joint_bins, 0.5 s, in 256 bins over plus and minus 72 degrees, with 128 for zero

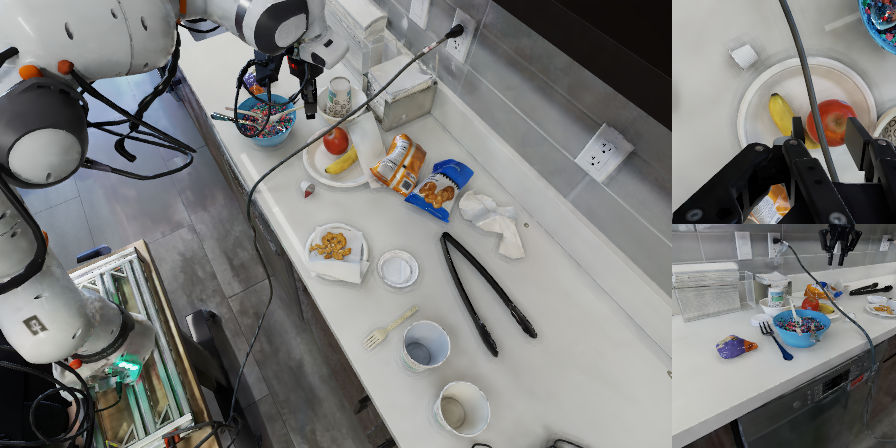R joints 14 14 4 -99 0 115 39, 606 198 215, 1 3 -100, 37 93 3, 36. Camera 313 -444 880, 25 44 -86, 87 -49 0

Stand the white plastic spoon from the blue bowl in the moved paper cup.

140 157 129 162 125 123 142 105
